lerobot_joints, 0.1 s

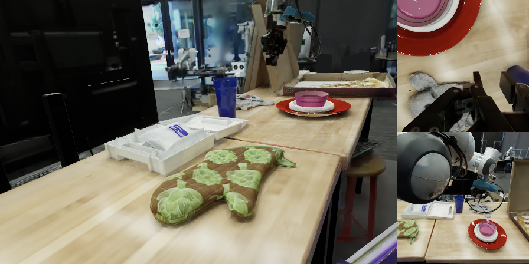R joints -40 17 26 -94 2 109 -25, 617 -149 193, 0 16 -99, -17 97 16, 30. Camera -69 587 270, 82 -48 -32, -52 -85 -8
{"j1.pos": -39.6, "j2.pos": 16.8, "j3.pos": 26.1, "j4.pos": -94.2, "j5.pos": 1.7, "j6.pos": 108.6, "j7.pos": -24.8, "grip.pos": 34}

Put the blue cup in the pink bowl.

{"j1.pos": -35.3, "j2.pos": 20.6, "j3.pos": 26.4, "j4.pos": -88.5, "j5.pos": -2.4, "j6.pos": 106.1, "j7.pos": -18.7, "grip.pos": 33}
